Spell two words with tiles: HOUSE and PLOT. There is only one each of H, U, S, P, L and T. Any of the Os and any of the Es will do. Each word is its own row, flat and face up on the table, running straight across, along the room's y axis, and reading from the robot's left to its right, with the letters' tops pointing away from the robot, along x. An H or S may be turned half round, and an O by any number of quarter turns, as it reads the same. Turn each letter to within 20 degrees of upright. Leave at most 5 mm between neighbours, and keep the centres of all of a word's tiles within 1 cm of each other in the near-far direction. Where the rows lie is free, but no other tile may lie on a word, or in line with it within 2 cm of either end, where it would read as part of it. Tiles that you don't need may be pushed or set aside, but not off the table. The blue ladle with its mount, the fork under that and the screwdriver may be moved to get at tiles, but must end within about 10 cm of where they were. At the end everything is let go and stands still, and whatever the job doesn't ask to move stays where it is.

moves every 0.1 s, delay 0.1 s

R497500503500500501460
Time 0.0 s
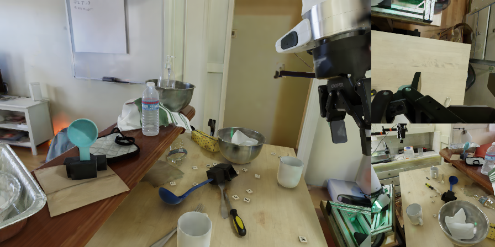C520 R568543332521594473483476404088e672477362

R494500505501500502460
R478500519502501504460
R462500533503502506460
R445500553504502507469
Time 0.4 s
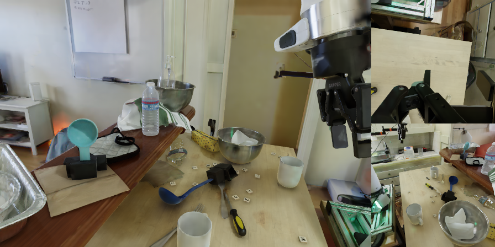C520 R566543333519595474483477404059e671477362

R434500567505501507479
R432501576505501507490
R433501579505500507500
R440509580506499507500
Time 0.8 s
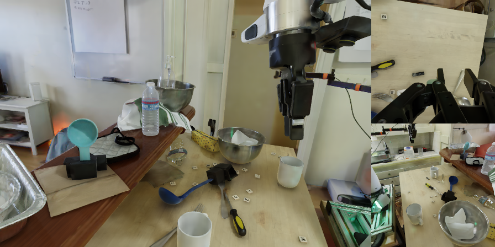C520 R549543351510597477481480404033e662474362

R446515581506498507500
R455531582506490508500
R462544583506483510500
R472555585506474509500
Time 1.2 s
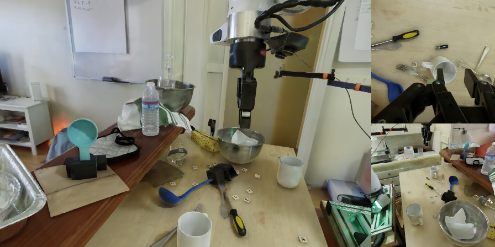C520 R533549375502598483486483402033e649472365

R480562586506468508500
R490566587505465506500
R497567588505463505500
R505567590505462504500
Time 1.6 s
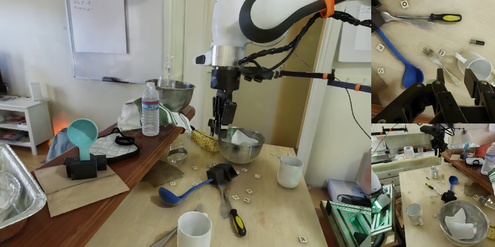C520 R527567401498599487516488402033e637472369

R511567591506462503500
R519567592506461503500
R524566593506461502500
R530566591506461502500
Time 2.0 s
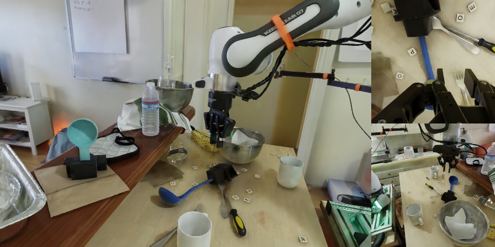C520 R530586428499600491551493414033e625474376

R534566589505461502500
R528565571504465501500
R522565555504470501500
R509557533503479501500
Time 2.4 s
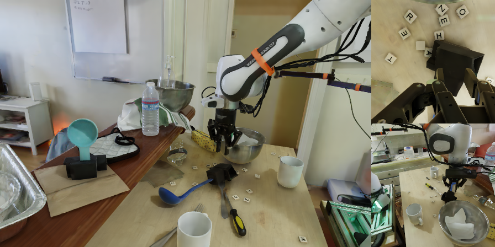C520 R540604451500600496576497436033e615478383

R500550517503487501500
R494534507502493501500
R492521502501496502500
R493508502501498502500
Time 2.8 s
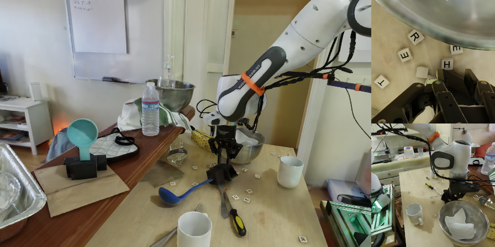C520 R544622459502600499586498449033e605484389

R494500503500498503500
R496497503500499503500
R496497502
R497497502
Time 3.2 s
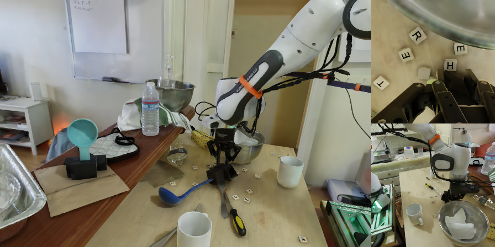C520 R543623459502600500587498450033e604485390

R497498502
R498498501
R499498500
hold
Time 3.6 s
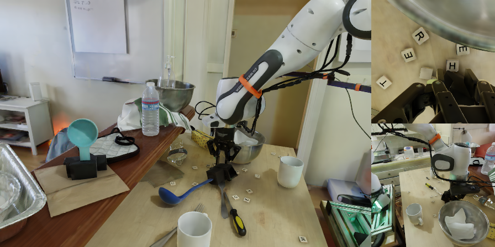C520 R542623460501600500587500450033e604485390

R499498499
R500498499
R500498499
hold
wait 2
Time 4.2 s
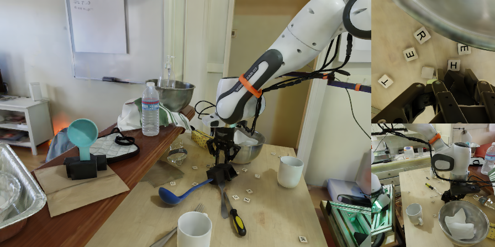C520 R542623460500600500587500451033e604485390

hold
R502501499
R502501498
R503504499
R505508500
R507515501
R507522503500499500500
R505524504
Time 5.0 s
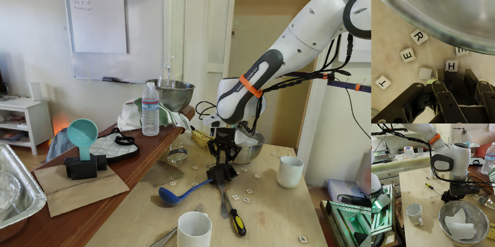C520 R543624459500600499587500450033e604485390

R502523504
R500519503
R498514503
R498509503
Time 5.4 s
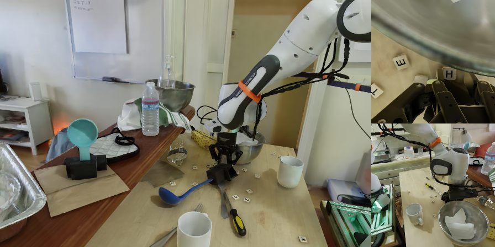C520 R544628460500600499587500451033e602486392

R498507503
R498506504
R498506504
R498506503
